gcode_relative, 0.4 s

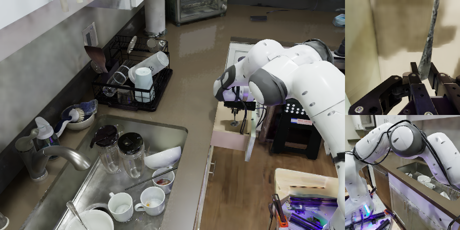R 307 -677 -105, 1 -27 -96, 100 0 1, 19. Camera 355 447 764, 18 -75 -64, -97 -24 0

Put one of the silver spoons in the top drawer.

G91 G1 X-0.8 Y-0.1 Z-24.7 A-0.2 B-0.1 C0.0 S0.3
